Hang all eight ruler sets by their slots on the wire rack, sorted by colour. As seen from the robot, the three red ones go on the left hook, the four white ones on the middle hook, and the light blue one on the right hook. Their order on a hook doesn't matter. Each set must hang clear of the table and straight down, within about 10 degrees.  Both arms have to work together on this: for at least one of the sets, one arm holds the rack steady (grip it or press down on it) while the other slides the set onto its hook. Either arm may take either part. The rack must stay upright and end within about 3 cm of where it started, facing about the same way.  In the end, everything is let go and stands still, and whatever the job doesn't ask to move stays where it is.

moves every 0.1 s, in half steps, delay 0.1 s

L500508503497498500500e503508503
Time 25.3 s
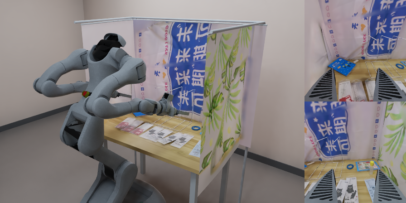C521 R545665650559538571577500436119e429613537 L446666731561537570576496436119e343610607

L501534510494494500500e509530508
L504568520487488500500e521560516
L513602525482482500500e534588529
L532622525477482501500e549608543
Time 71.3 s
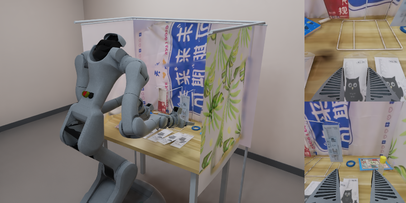C521 R560694671554538575581498442096e466642537 L501729719538577550580499440067e394661651

L522482526499504498500
L532488544500506500500
L538494549500508500500
L533498543500506500500
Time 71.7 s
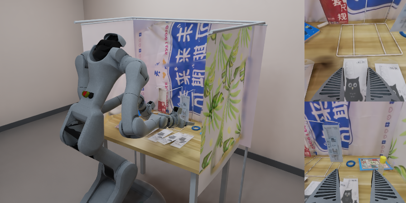C521 R560694671554538575581498442096e466642537 L505727725540578549579499438067e398661655

L525502533
L515504518
L508504509500502497500
L505502503e493500514
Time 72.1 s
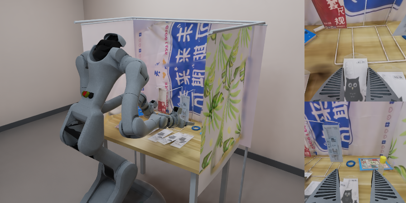C521 R560694671554538575581498442096e466642537 L509727730540578548577499436067e401661661

hold
hold
L504496502
L504496502
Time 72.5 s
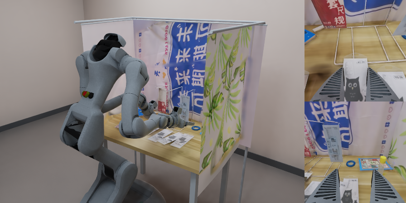C521 R560694671554538575581498442096e466642537 L509728730541578548577499436067e400661662

hold
hold
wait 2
L500504500500500500514
L500506500500500500511
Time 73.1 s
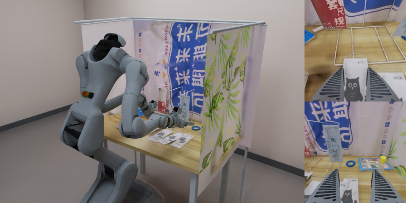C521 R560694671554538575581498442096e466642537 L509728730541577548577498436069e400661662

L499510498498500501506
L499512498
L502510499
L500506500
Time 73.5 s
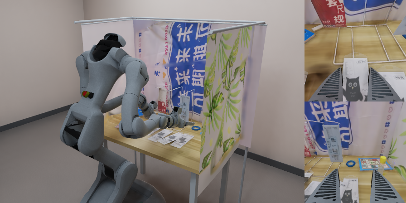C521 R560694671554538575581498442096e466642537 L509729730541578548577499436077e400661663

L500502500500500500495
L499502498500500500495
L499502498500500500494
L497502497500500500494
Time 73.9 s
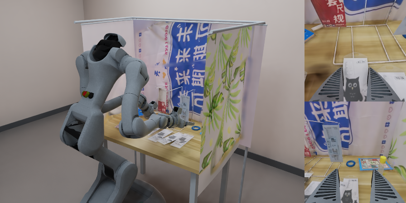C521 R560694671554538575581498442096e466642537 L509729730541578548577498436071e400661663

L498482494505500496494
L496462493509502492494
L499440490518500485495e446500483
L501426489527500480495
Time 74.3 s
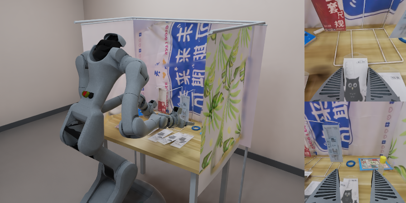C521 R560694671554538575581498442096e466642537 L510724729545573551577498436068e396661661

L503422487532500476507
L504422486534500472500
L509424482534500469500
L509424482534500472500
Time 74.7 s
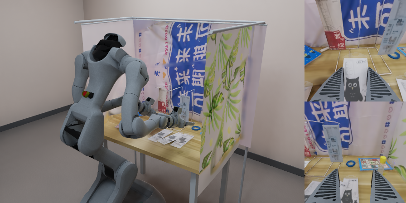C521 R560694671554538575581498442096e466642537 L512707726557550565576499435068e384660658

L510426481534500472500
L511424483535500470500
L511426483535500470500
L511424483535500470500
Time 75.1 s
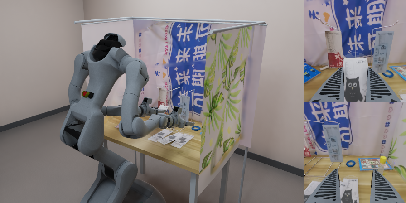C521 R560694671554538575581498442096e466642537 L515691722564520574576499435068e379659657

L516420491535500470500e527506504
L521420500535500470500e542508506
L520432512529500473500
L521442522525500477500
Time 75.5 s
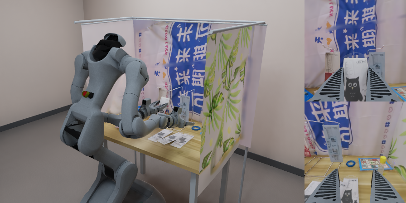C521 R560694671554538575581498442096e466642537 L519676720566488574575500434068e384660659

L519454526520500480500
L518464521516500484500e543504508
L510478512509500492500e522502492
L506492500
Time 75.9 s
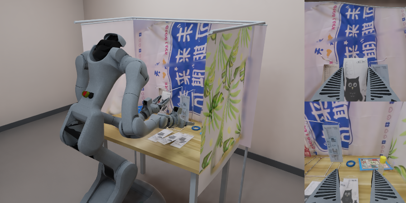C521 R560694671554538575581498442096e466642537 L522668724563471572575500434068e393661664

hold
hold
hold
L502502506
L503504510
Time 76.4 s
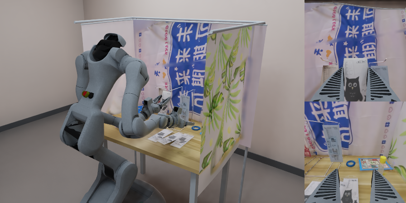C521 R560694671554538575581498442096e466642537 L522668724563470572575500434068e394661663

L506504513
L507504515e509500489
L509504514e511502485
L508506506
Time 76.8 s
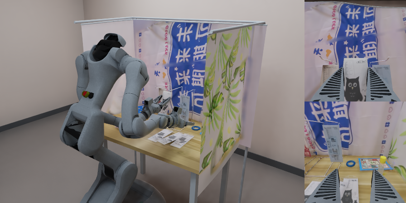C521 R560694671554538575581498442096e466642537 L523668727563470572575501434068e396661663

L508508506
L507506512
L507504515
L509506516
